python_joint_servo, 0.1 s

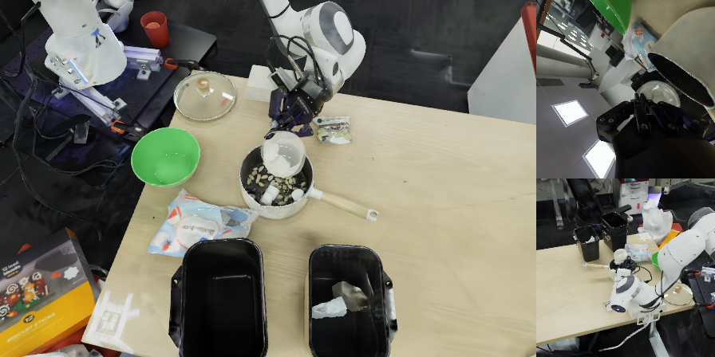R joints 42 60 -28 -92 -48 86 99, 559 -82 161, -18 -98 4, 74 -16 -65, 8. Camera 728 -449 765, -20 41 -89, 90 43 0
arm.servo_j([0.732, 1.050, -0.495, -1.602, -0.840, 1.509, 1.724])
arm.gripper.move(0.008)

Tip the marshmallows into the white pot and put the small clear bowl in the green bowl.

arm.servo_j([0.662, 0.992, -0.445, -1.623, -0.912, 1.547, 1.297])
arm.gripper.move(0.000)
